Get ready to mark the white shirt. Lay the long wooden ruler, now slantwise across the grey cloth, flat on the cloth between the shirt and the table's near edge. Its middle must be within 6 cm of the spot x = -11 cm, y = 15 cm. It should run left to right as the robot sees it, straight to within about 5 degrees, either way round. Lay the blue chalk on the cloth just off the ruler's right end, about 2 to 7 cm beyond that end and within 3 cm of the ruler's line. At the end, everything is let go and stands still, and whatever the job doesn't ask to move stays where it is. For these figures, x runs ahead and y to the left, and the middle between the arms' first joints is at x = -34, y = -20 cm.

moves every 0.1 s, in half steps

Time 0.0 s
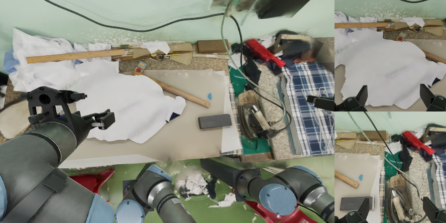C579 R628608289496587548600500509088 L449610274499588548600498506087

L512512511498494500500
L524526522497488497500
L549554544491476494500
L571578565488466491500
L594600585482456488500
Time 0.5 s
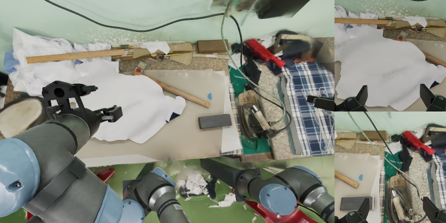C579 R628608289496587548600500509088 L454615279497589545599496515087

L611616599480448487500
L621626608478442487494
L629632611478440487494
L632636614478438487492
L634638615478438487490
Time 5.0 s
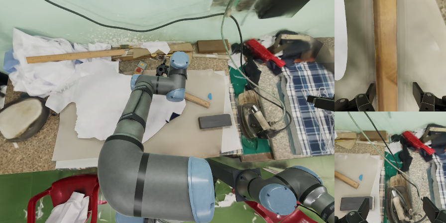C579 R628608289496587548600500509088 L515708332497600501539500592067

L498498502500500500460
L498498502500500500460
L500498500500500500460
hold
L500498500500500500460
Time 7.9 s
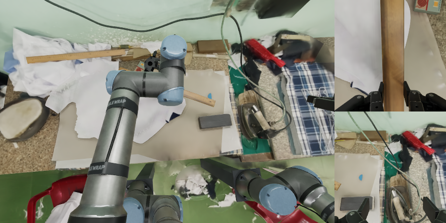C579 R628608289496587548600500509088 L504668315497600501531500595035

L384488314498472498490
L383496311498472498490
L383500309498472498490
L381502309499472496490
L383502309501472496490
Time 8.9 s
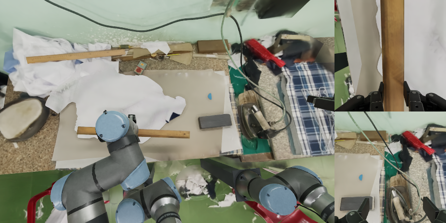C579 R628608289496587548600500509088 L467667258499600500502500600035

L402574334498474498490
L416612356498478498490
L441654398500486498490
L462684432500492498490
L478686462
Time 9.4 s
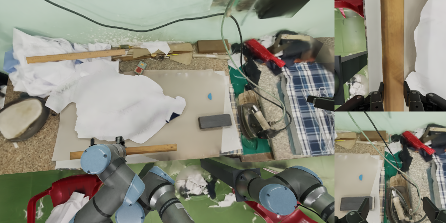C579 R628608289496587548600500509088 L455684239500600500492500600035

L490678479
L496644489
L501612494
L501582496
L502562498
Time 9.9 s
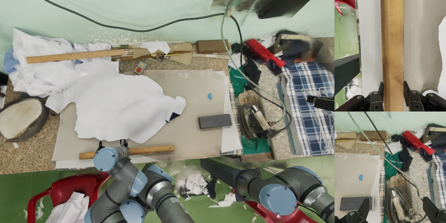C579 R628608289496587548600500509088 L454705237500600500492500600035

L500540500
L500524500
L500514500
L500506500
hold
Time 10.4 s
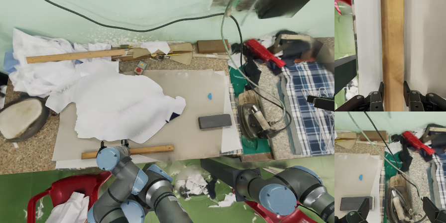C579 R628608289496587548600500509088 L454709237500600500492500600035

hold
hold
hold
R488514508496500499500 L500500500500500500514
R474528515494500499500 L500500500500500500514
R448558529486500499493 L500498500500500500514
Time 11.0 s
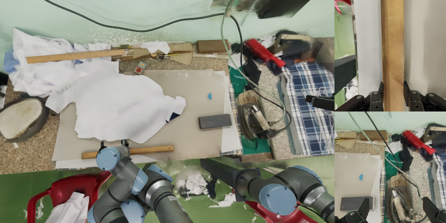C579 R627609290496588547600500509088 L454709237500600500491500600035

R425586542480502498493 L500496500500500500514
R401612555474502498487 L500478500500500500513
R385630564470502497487 L500458500
R373642570466502496485 L500418502
R367650572466502498487 L500384502
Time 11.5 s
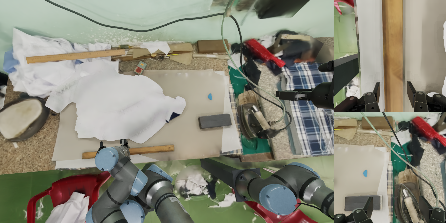C579 R613625298497594535600500508076 L454705237500600500491500600049

R364652574464502498485 L495348503
R362654573464502498487 L491322502
R362654575464502498485 L466312507
R360652575464502498487 L442310509
R364656574464502496485 L417330514
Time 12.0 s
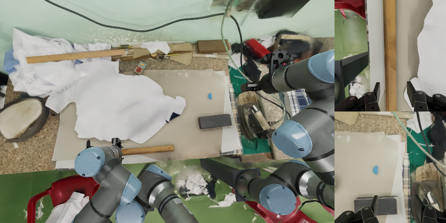C579 R592648309498599517600500507060 L451680238500600500491500600049

R367658572464502496487 L400352516
R383670564470502497489 L408386516
R399682555474502498491 L419414514
R428686539484502498495 L444444510
R453684526490502500500 L464466506
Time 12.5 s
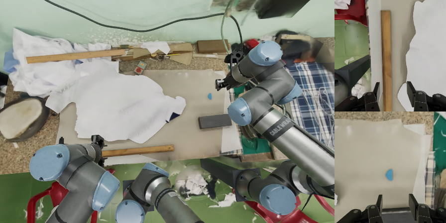C579 R576674319500600502600500506047 L438664240500600500491500600049

R472654514 L481482504
R487628505 L489490502
R494586501 L496494501
R498554500 L498496500
R500530498
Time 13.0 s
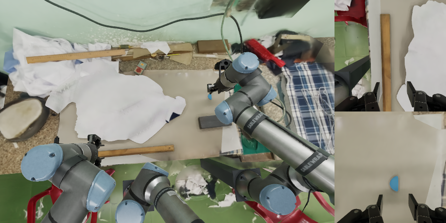C579 R573691320500600500600500506046 L437662240500600500491500600049

R500516498
R500506498
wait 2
R500494500
R500494500
R500494500
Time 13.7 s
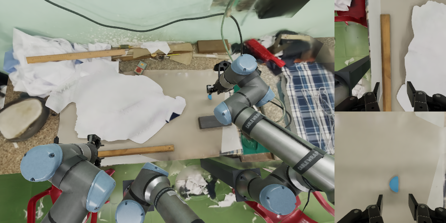C579 R574693319500600500600500506046 L437662240500600500491500600049

R500494502
R497496503
R498498502
R498500502
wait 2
R500520502
R502538502
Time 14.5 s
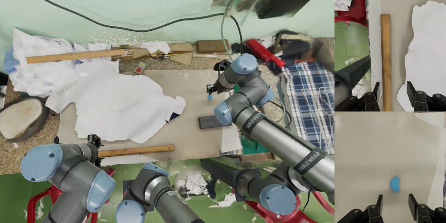C579 R573692320500600500600500506046 L437662240500600500491500600049

R502570502
R504598499
R504598499
R504590499
R505572497
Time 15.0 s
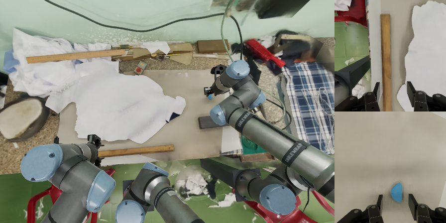C579 R573704320500600500600500506046 L437662240500600500491500600049

R505556497
R505538497
R505524497
R505516497
R505510497
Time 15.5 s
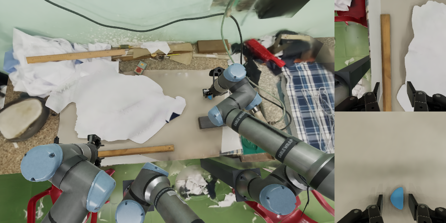C579 R573709320500600500600500506046 L437662240500600500491500600049

R505506497
R502504498
hold
hold
hold
hold
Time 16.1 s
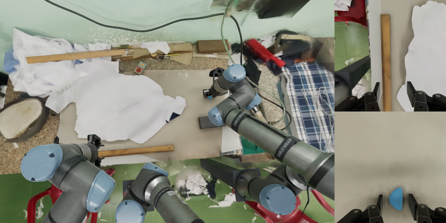C579 R573710320500600500600500506046 L437662240500600500491500600049

R500498500500500500460
R500498500500500500460
R500498500500500500460
hold
R500498502500500500466
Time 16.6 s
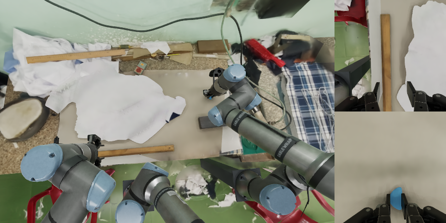C579 R573710320500600500600500506021 L437662240500600500491500600049

R500498502500500500480
R500498502500500500480
R500498502500500500480
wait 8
R498478498
R497456495
R481424467
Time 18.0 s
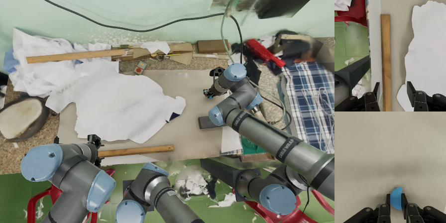C579 R573708320500600500600500506021 L437662240500600500491500600049

R463398438
R437412391
R417432352
R405460323
R396480306
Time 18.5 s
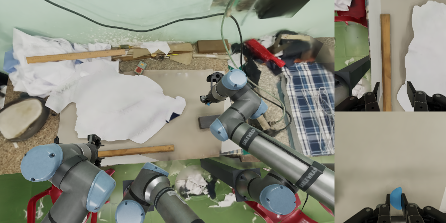C579 R564696304500600500600500506021 L437662240500600500491500600049

R392492299
R391498295
R389500294
R389500292
R387504292
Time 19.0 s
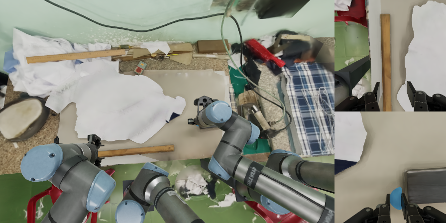C579 R547695274500600500600500506021 L437662240500600500491500600049

R387506292
R399532311
R411558332
R438574377
R459582417
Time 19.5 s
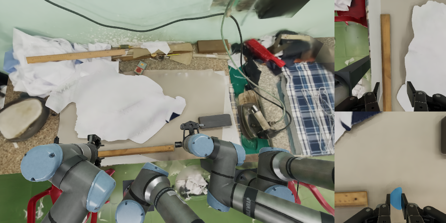C579 R532700247500600500600500506021 L437662240500600500491500600049

R478574452
R489564475
R497544487
R499528494
R501516496
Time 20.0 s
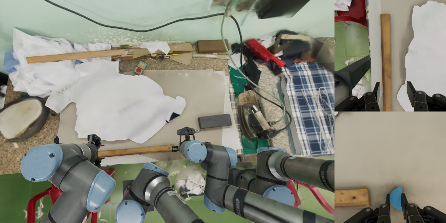C579 R530708243500600500600500506021 L437662240500600500491500600049

R501510496
R502506498
R502504498
R502504498
hold
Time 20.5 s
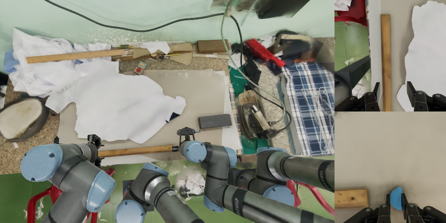C579 R530709243500600500600500506021 L437662240500600500491500600049

hold
R500500500500500500519
R500498500500500500519
R500496500500500500519
R500494500500500500519
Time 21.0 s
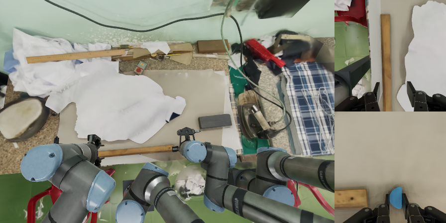C579 R530710243500600500600500506032 L437662240500600500491500600049

R500476500500500500516
R498460500
R498422502
R496388501
R498366502
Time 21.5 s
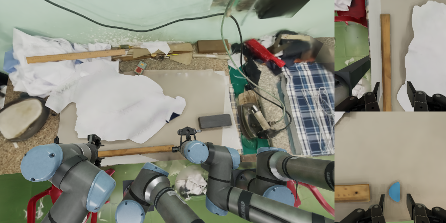C579 R530702243501600500600499506040 L437662240500600500491500600049

R498354500
R500370500
R500390500
R500424500
R500452500
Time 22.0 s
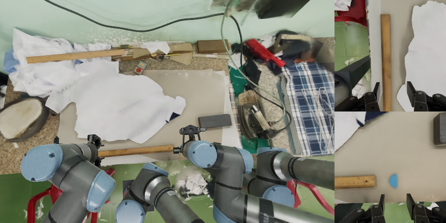C579 R530685243501600500600499506040 L437662240500600500491500600049

R498472500
R498484502
R498492502
hold
hold
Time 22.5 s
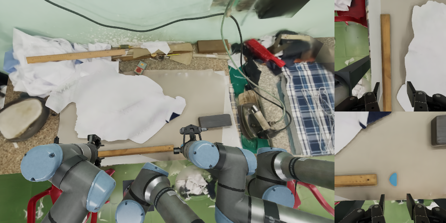C579 R530681243500600500600500506040 L437662240500600500491500600049

hold
R500504500
R500504500
R500504500
R502504500
R502504500
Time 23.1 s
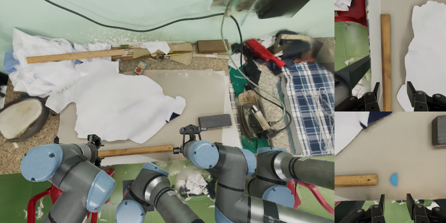C579 R530682243500600500600500506040 L437662240500600500491500600049

hold
hold
hold
hold
hold
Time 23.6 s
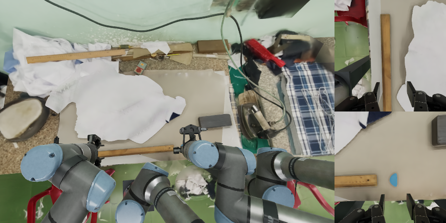C579 R530682243500600500600500506040 L437662240500600500491500600049

hold
hold
hold
hold
hold
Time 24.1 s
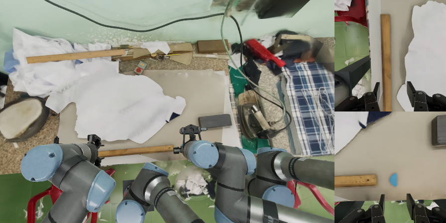C579 R530682243500600500600500506040 L437662240500600500491500600049

hold
hold
hold
hold
hold
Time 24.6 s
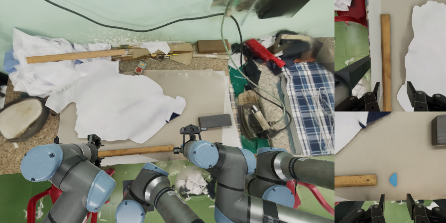C579 R530682243500600500600500506040 L437662240500600500491500600049

done
